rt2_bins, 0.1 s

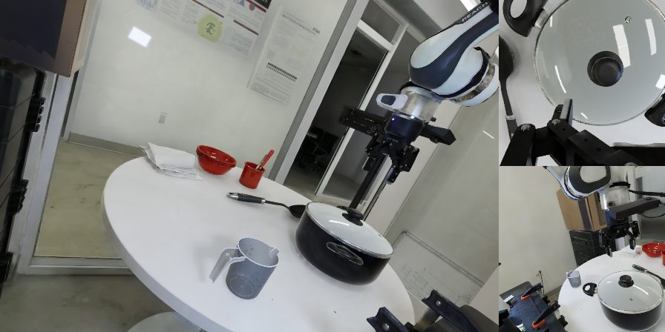R 464 -241 264, 1 0 -100, -92 39 -1, 84. Camera 126 463 338, 73 -64 -24, -53 -76 38

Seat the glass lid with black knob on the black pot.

0 128 128 128 128 128 128 0
